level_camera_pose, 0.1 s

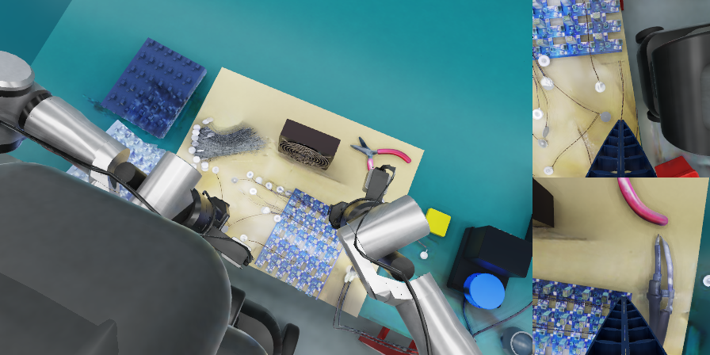R 186 866 100, 7 98 20, 95 0 -32, 0. L -106 849 66, 21 97 -14, -54 0 -84, 0. Camera 893, 0 98 22, 100 0 0
R547717275507598520595500468000 L474712266521597486446500416000

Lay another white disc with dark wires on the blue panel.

R546717274507598519595500468000 L481712262522597487449500414000
